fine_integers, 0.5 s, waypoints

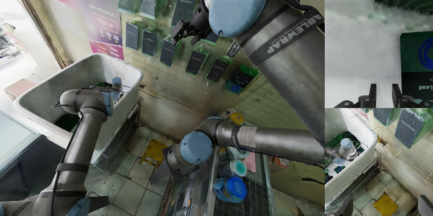R 370 -353 435, 48 3 -88, 2 -100 -2, 88. L 727 -100 -362, 0 0 -100, 68 -73 0, 25. Camera -59 -40 663, 49 -36 -80, -37 -91 19
36953,-35281,43528,-30235,-315,-7705,8758,72659,-10018,-36230,29228,11493,-74,2461

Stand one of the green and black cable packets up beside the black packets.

36951,-35285,43531,-30232,-316,-7712,8754,72957,-10390,-36233,29219,11482,-96,2475
